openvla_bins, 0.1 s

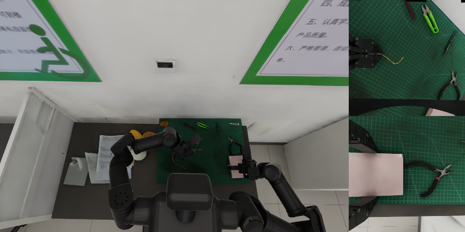R 411 333 1176, -2 23 97, 100 -3 3, 95. L 122 229 1205, 29 20 93, 53 78 -34, 0. Camera 1221, 1 -39 -92

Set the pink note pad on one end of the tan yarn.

128 127 124 128 128 128 199 140 128 128 129 130 132 0
